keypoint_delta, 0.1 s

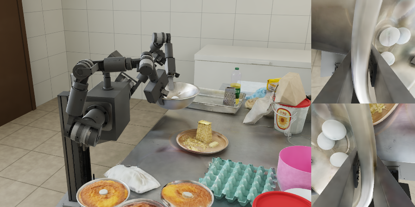R 34 567 1578, 25 87 43, -44 50 -75, 8. L 90 559 1796, 6 89 -45, 7 -46 -89, 11. Base. Head 0 44. Camera 806, 0 34 94, 100 0 0

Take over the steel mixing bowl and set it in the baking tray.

R500499499519478531484519472 L501502501500506512502496492 B500500500 E500499
